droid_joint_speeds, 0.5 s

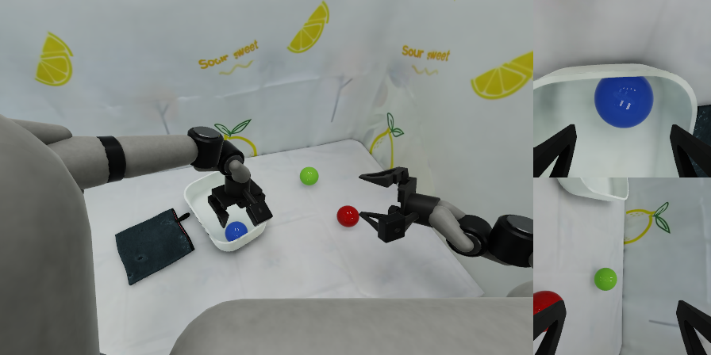R joints 40 80 26 -139 -20 -21 -11, 429 -156 184, 61 70 -37, 41 13 90, 89. L joints -54 41 -72 -92 -28 -9 -76, 446 134 84, -15 10 -98, -58 80 17, 74. Torso joints 658. Base. Camera 61 59 626, 69 0 -72, 0 -100 0

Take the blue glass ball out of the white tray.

[0.00, 0.00, 0.00, 0.00, 0.00, 0.00, 0.00, 0.01, 0.16, -0.10, -0.02, 0.17, -0.15, -0.01, 0.12, 0.18, 0.000, 0.000, 0.000, 0.000]
